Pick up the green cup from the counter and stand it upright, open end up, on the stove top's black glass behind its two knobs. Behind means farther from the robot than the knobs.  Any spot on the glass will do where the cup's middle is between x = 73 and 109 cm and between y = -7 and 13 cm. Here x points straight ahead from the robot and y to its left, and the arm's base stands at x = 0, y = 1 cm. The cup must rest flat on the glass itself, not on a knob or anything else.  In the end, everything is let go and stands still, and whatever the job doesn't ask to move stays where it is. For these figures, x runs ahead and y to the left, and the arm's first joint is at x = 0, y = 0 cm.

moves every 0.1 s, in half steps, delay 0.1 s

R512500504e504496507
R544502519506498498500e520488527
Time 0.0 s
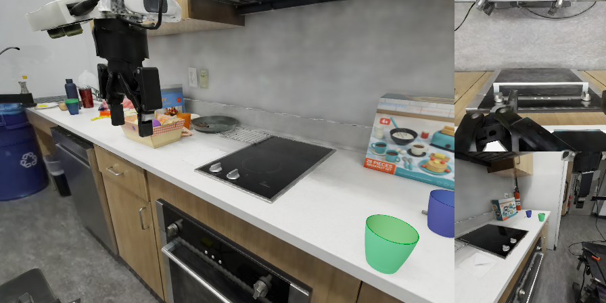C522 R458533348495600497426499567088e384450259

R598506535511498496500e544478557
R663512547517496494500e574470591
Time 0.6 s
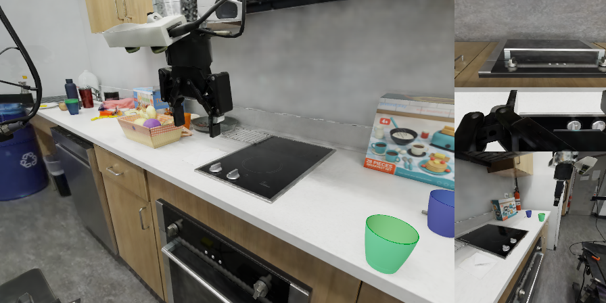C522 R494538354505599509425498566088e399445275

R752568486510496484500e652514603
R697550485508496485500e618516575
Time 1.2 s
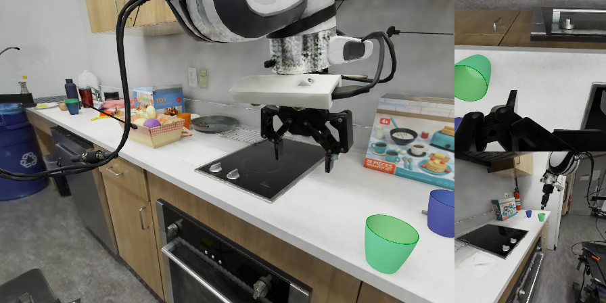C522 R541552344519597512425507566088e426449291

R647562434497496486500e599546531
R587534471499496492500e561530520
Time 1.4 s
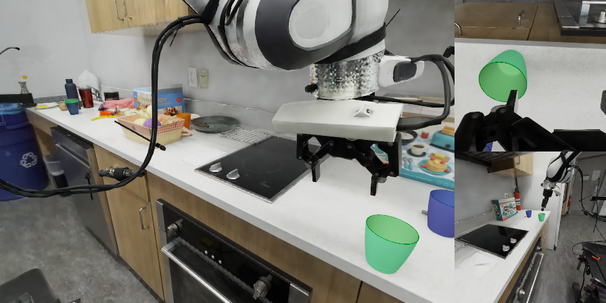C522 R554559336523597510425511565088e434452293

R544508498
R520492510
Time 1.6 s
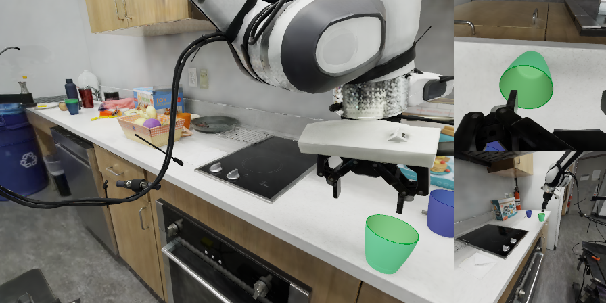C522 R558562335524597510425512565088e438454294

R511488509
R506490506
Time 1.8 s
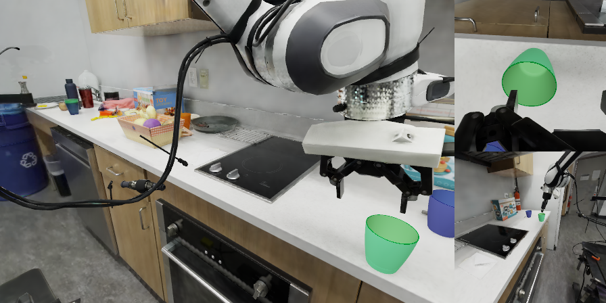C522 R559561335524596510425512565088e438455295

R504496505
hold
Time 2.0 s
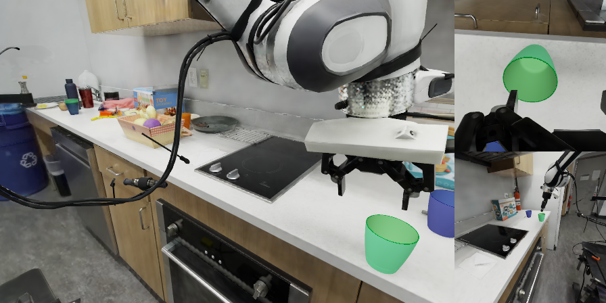C522 R560560336525596511424512564088e438455295

hold
hold
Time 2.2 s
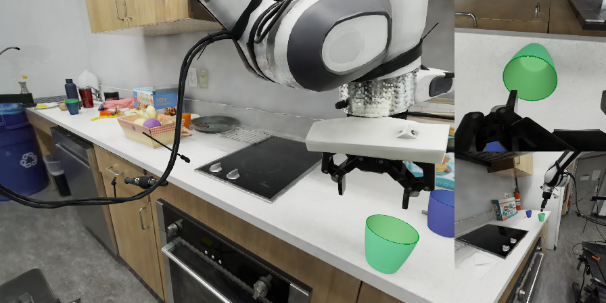C522 R560560336525596511424512564088e438455295

R503522501498500501460
R504542505498500501460
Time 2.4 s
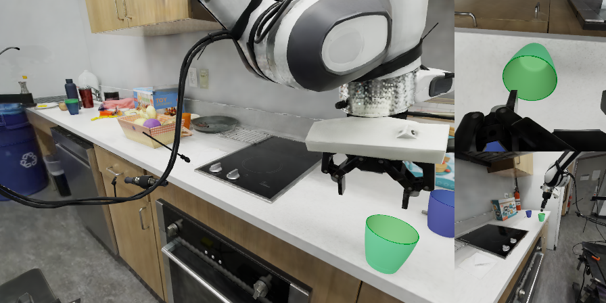C522 R560560336525596511424512564086e439455295

R509560508500500500460
R513566506500500500470
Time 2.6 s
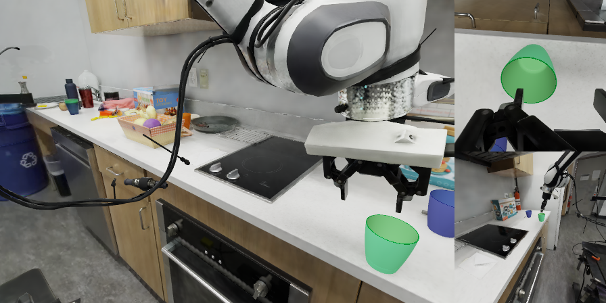C522 R560564337524596511424512564067e440456296

R513562506500500500479
R512550504499502498488
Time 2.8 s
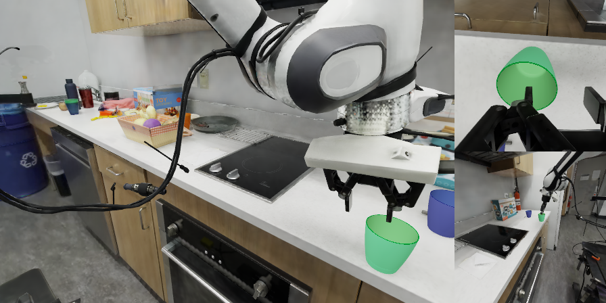C522 R560568337524596511424512564054e442457297

R510538505
R510528505
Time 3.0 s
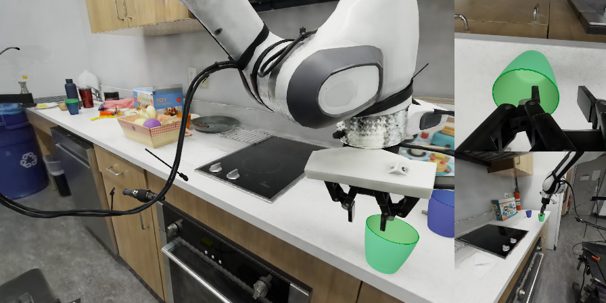C522 R561573337524596511424512564045e444459298

R508522506
R508518504
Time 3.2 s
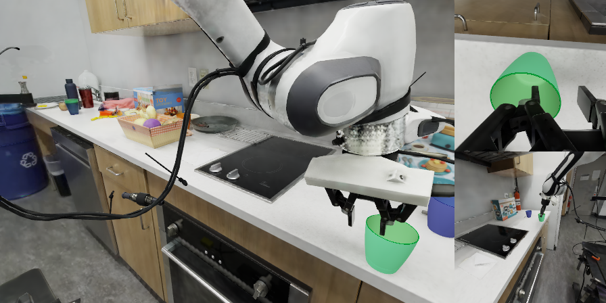C522 R561575337525596511424512564045e445459298

R509518503
R509518503
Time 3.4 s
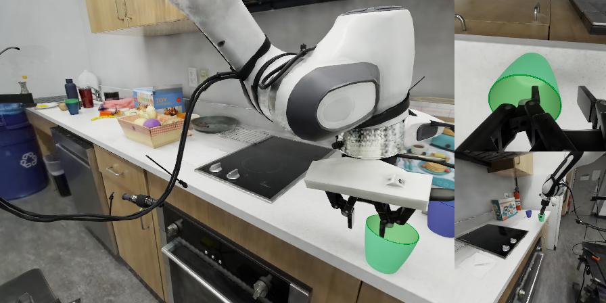C522 R562576338525596511424512564045e446460299

R509518503
R508512504
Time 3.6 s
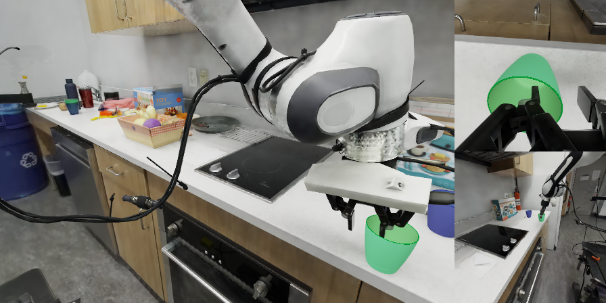C522 R562577338525596510424512564045e447461299

R505508503
R505502503
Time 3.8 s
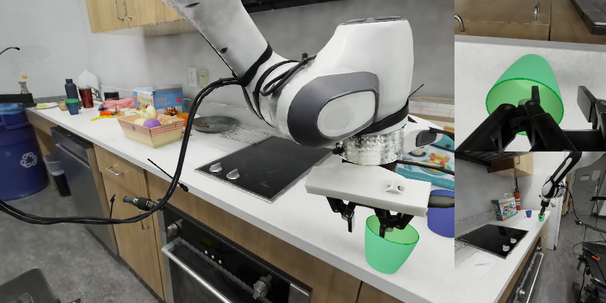C522 R562578338525596510424512564045e447461299

R504500501
R504500501
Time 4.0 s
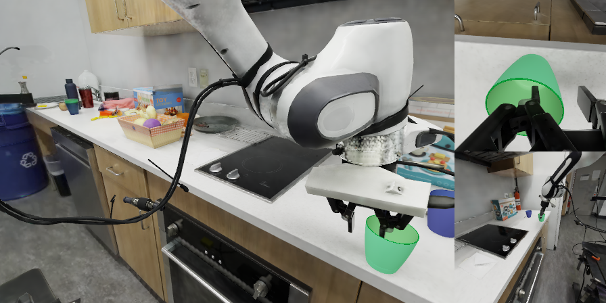C522 R563578338525596511425513564045e447461299

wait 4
R502500499500500500460
R500500500500500500460
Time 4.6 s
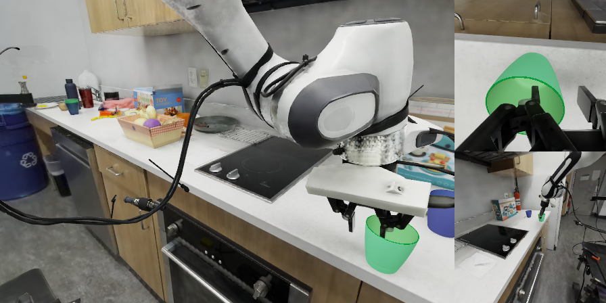C522 R563578338525596511424513564044e447461300

R499500498501500502460
R499500498501500502465
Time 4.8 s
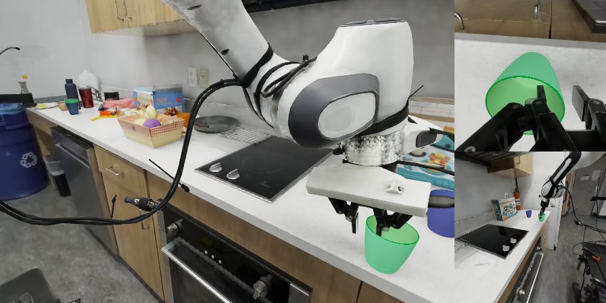C522 R563578338525596511424512564025e448461299

R499500498500500500474
R499500498500500500484
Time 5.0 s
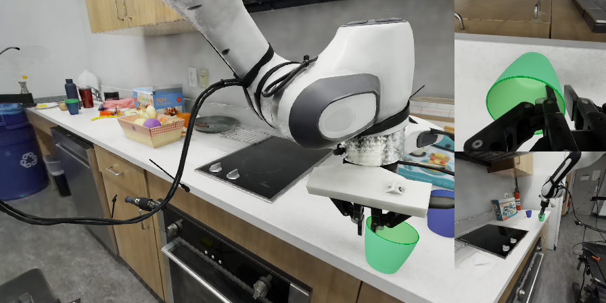C522 R563578338525596511425512565007e448461299

R498500501500500500493
hold
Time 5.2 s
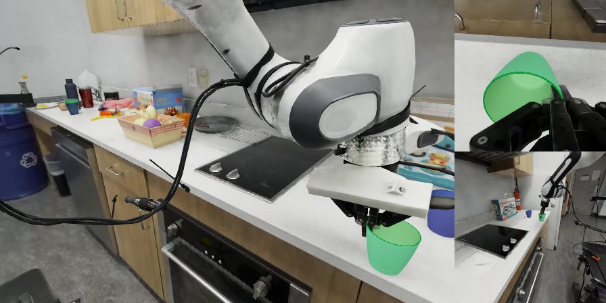C522 R563578338525596511425512565004e448461299

R498488501
R498476501
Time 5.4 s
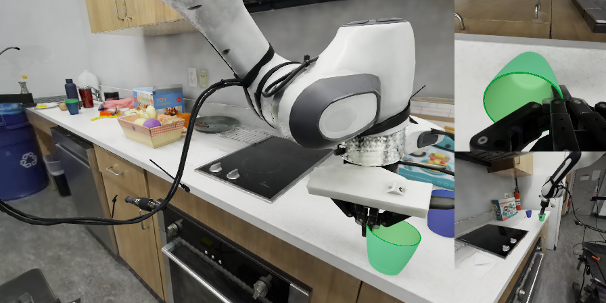C522 R563578338525596511425512565004e448461299

R496456506
R491438511
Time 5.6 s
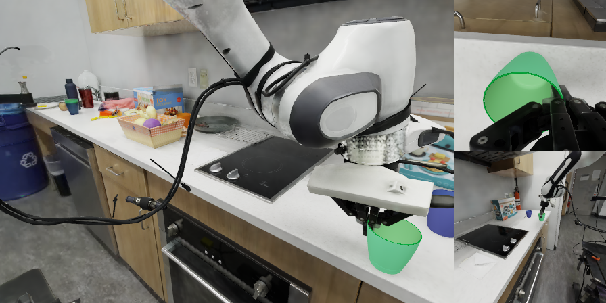C522 R564576339526596511425513565004e447461299

R484438514
R477444514
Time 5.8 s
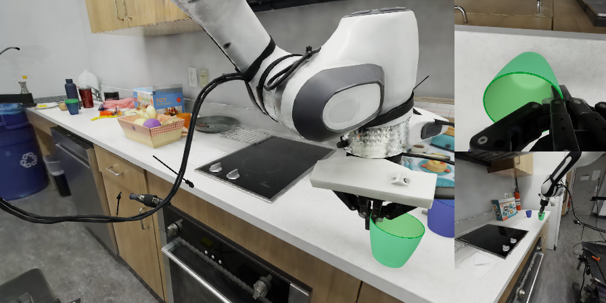C522 R565573340526596512424513564004e446460299

R475462508
R477478501
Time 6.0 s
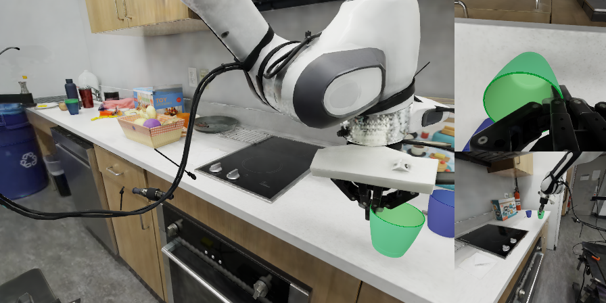C522 R564569341526596513424512564004e445459298

R480488496495502504496
R481492494495502504496
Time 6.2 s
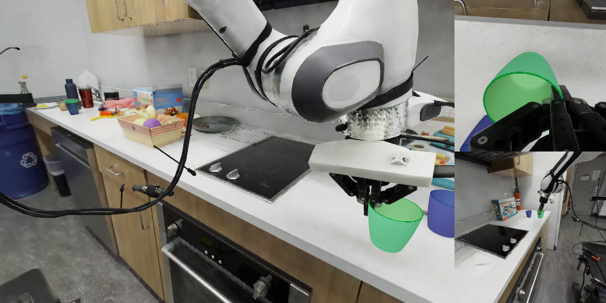C522 R564569342526596513424512564004e445459298

R483492493495502504496
R484490495495502504496
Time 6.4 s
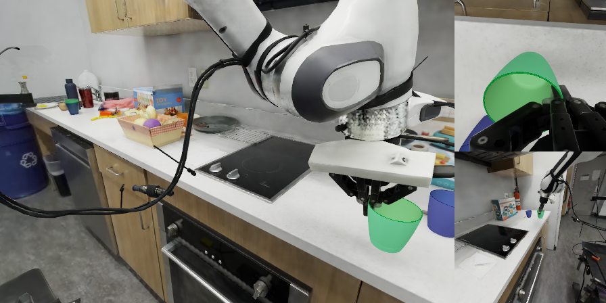C522 R564569342526596513424512564004e445459298

R485490494
R490490495
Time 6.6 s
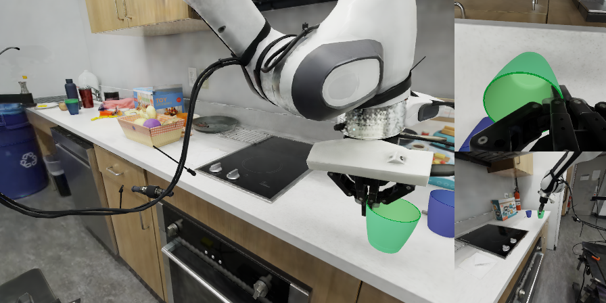C522 R562569342525596512424512564004e444459298

R494494494
R496500493
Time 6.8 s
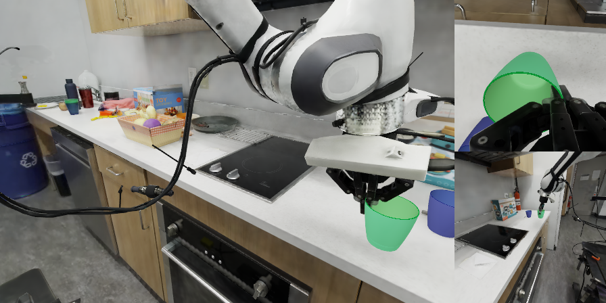C522 R562567342525596511424512564004e444458298

R496504495
R497504497
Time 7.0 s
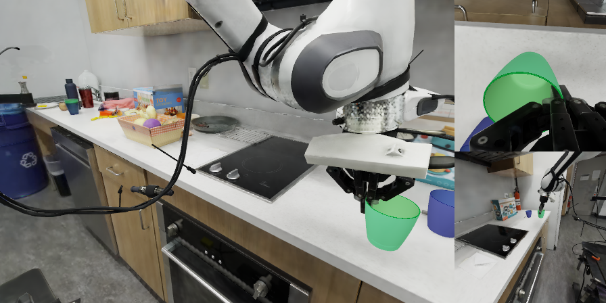C522 R562568341525596511425512565004e443458298

hold
hold
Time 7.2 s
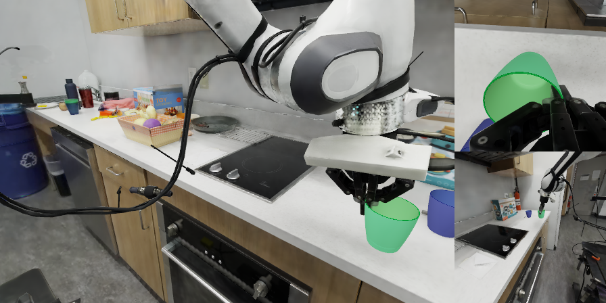C522 R561568341524596510425512565004e443458298

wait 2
R492500526
R483500552
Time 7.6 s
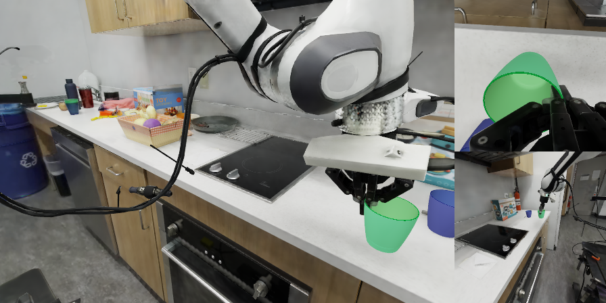C522 R561568341524596510425512564004e443458299

R473500576
R469500590
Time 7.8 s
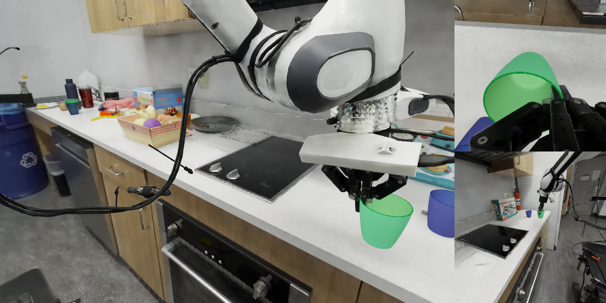C522 R559568346524596510424512564004e442458300

R469500592
R471500590
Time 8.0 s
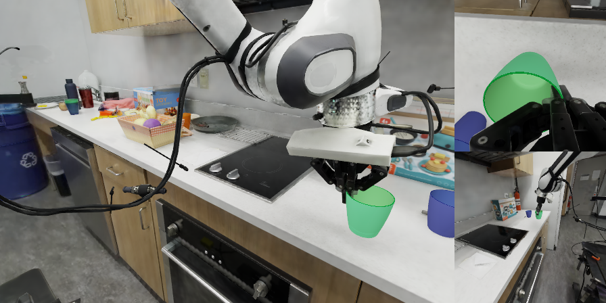C522 R557568352524596510424512564004e442458301

R475502589
R477502590
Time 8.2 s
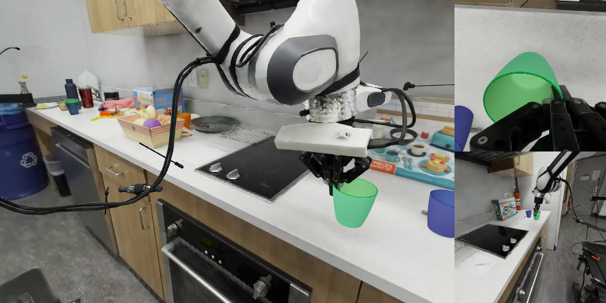C522 R553568360524596510424512564004e440458303

R480502591
R481502595
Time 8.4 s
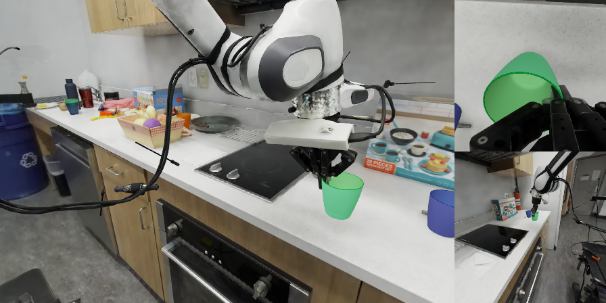C522 R550567366525596510424512564004e439458305

R483506596
R484510598
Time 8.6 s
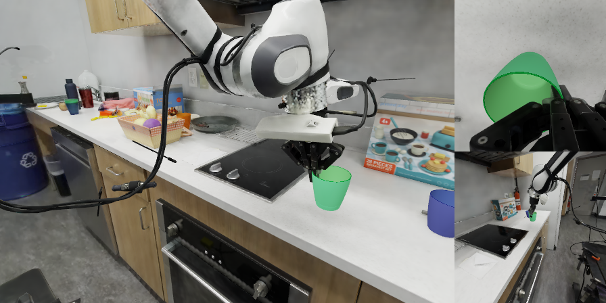C522 R547566373525596511424513564004e438458307

R485512600
R485514600
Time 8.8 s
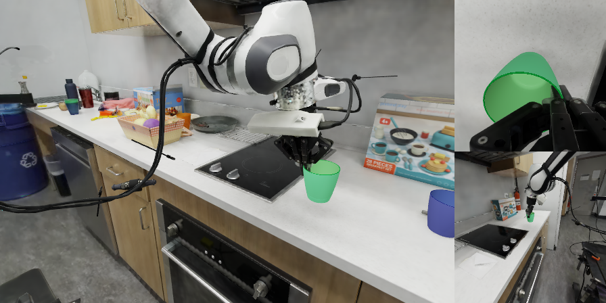C522 R545566378525596511424513564004e438459308

R485514600
R485514602
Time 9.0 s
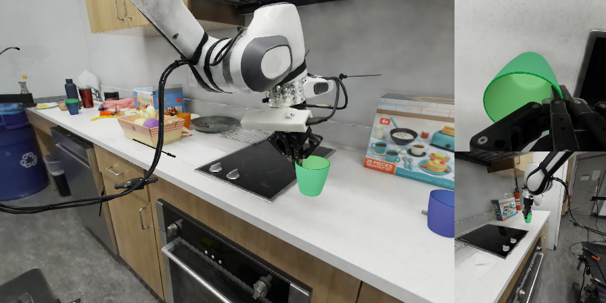C522 R541566387525596511424513564004e438460312

R485514602
R485514602
